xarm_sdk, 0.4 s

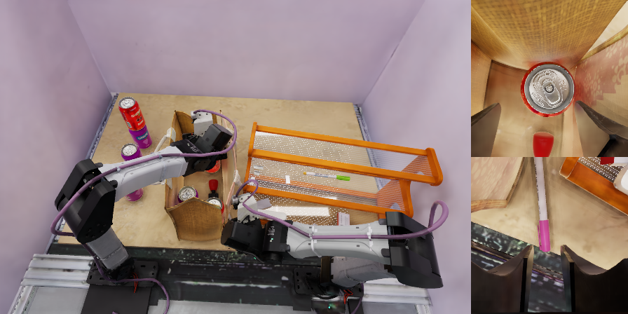R 105 -51 69, 53 25 -81, 37 -93 -4, 27. L 372 86 142, 79 14 -60, 22 -97 6, 74. Camera -127 -15 860, 55 0 -83, 4 -100 2
right.set_servo_cartesian([105.5, -51.1, 69.1, -177.0, -35.9, 19.7])
right.set_gripper_position(254)
left.set_servo_cartesian([372.5, 86.1, 141.8, 174.4, -53.2, 17.2])
left.set_gripper_position(705)

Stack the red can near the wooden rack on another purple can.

right.set_servo_cartesian([105.9, -50.7, 69.8, -177.0, -35.7, 19.7])
right.set_gripper_position(247)
left.set_servo_cartesian([369.1, 78.0, 140.3, 172.0, -52.9, 17.1])
left.set_gripper_position(704)
